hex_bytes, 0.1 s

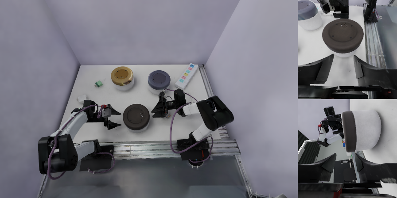R 42 732 329, -98 13 -12, 14 99 -3, 67. L -176 747 293, 95 27 14, 14 2 -99, 71. Camera 857, 1 86 51, 100 -2 0

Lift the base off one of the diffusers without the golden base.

8077F980D80D7FC8003D97FE80581080D80C7EE2DC
